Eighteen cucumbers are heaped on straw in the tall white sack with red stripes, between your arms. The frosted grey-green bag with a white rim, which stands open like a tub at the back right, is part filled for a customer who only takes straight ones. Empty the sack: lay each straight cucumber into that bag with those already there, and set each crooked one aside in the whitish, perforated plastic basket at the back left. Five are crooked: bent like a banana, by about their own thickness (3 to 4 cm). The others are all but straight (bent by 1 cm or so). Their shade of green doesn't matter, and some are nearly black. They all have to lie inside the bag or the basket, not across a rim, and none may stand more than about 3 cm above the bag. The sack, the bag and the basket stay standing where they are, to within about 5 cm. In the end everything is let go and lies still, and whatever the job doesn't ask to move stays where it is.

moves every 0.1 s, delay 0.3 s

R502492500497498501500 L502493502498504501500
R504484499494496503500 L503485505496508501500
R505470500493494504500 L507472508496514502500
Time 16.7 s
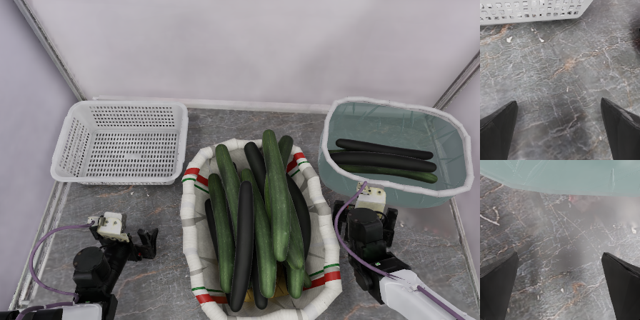C561 R581707321532554578595480475087 L436711318519530593598489483086

R504456502495492505500 L510458513498518502500
R501448500495490505500 L515454509497522503500
R500449495493488505500 L520457501494524503500
R499447492493486505500 L523454494494526503500
R498445490493484505500 L524448490494527502500
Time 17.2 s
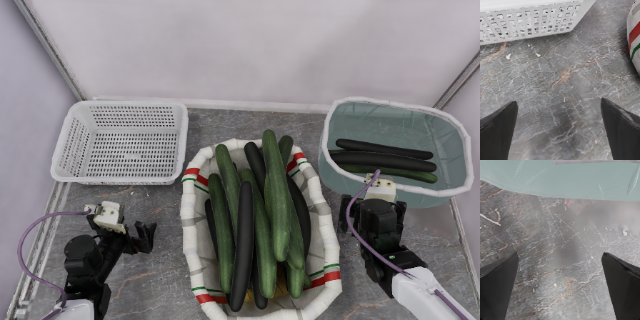C561 R583696322525560576597485480087 L438700322529532590596491473086

R495441488495483505500 L525442485496529502500
R493437487496482505500 L526437482497529502500
R491435485497481504500 L527435476497530502500
R491434484498480504500 L528434472498530501500
R490434483499480504500 L527432468499529500500
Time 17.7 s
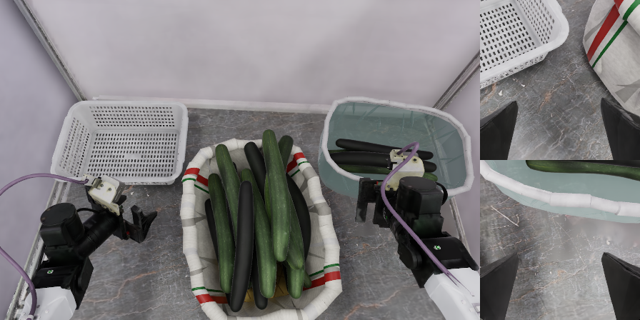C561 R583670321508563577600492496087 L445676322553535577583494445086

R490436482500480504500 L527433466499529500500
R489440482500480504500 L525436464499528499500
R488445483500480504500 L525439464499527498500
R488451484499480504500 L524445462498526497500
R488453484500480503500 L523446462498525496500
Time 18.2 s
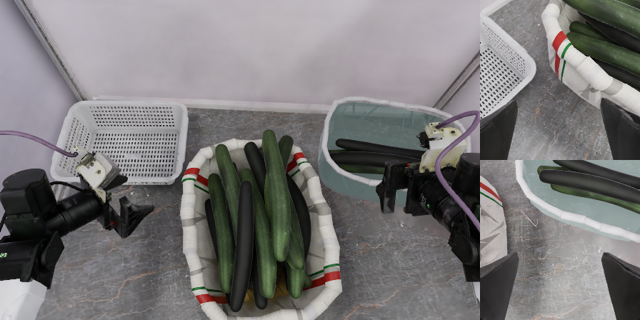C561 R582641318490558581599496515087 L453647316572534560564500423086

R489457484500481503500 L521450463499523496500
R490462484500482503500 L519454464498522495500
R491470485499484504500 L517462466497520495500
R492476486498485504500 L515467468496518495500
R492488488497488503500 L512480473496514495500
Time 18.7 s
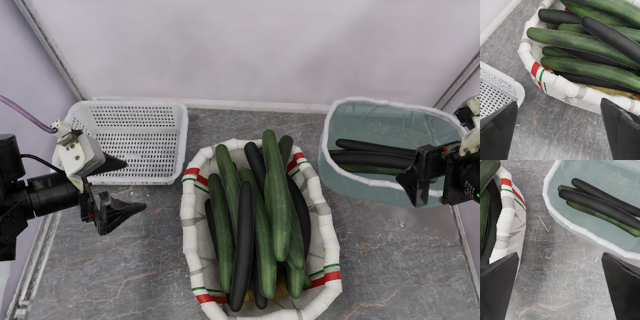C561 R581622316475554580595498531087 L458628310583534544546503411086

R493496491497491502500 L510490476496510494500
R493503492497493502500 L508495480496507494500
R495501494499495502500 L507493485498505494500
R497498497500497501500 L506492488499504495500
R497497499501497501500 L505491490500504495500
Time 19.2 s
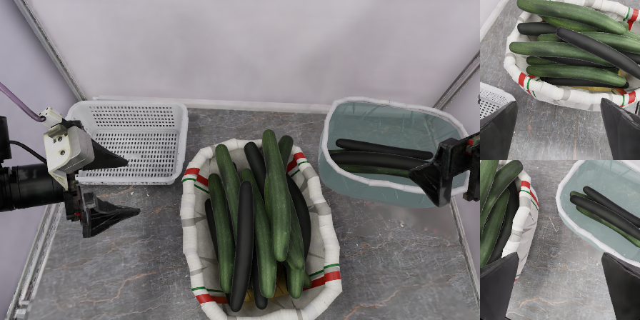C561 R580616313465555576591501541087 L460621305588534533535501406086

R498497499 L505491492500503495500
R498498500 L503492495501502496500
L501495498
L500498500
hold
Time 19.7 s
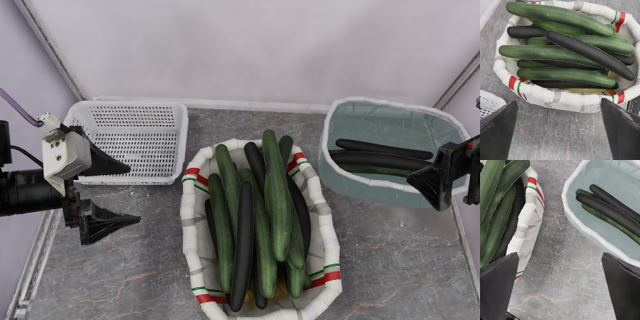C561 R579616312462555575590502544087 L461620302590531529531498405086

hold
hold
R490503503497503500494
R480506506495505500494
R469512509491507501489
R463515511489509502493
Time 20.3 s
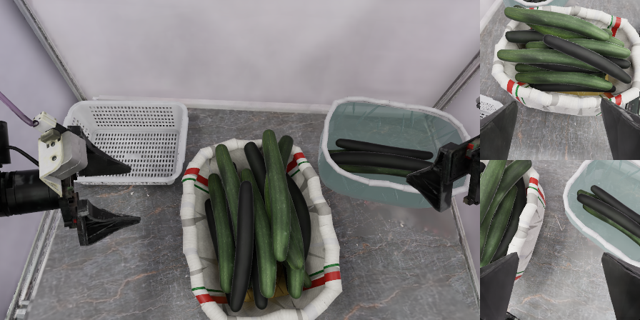C561 R579616312462554575590502544086 L461619302591530529531498405086

R475513512491511502495
R476513512492513502494
R475513512492513502494
R470513511493512502500
R466517513492512502493
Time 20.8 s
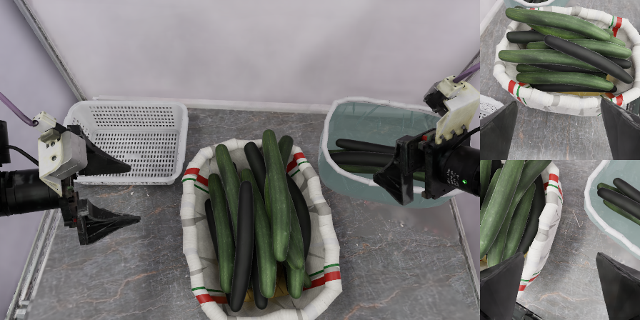C561 R565622315462563567590510542074 L461619302591530529531499405086

R467518514492513501494
R466518514493513501495
R464519513493514501494 L500502500
R464518512495515501494 L499502500
R464517511496515501500
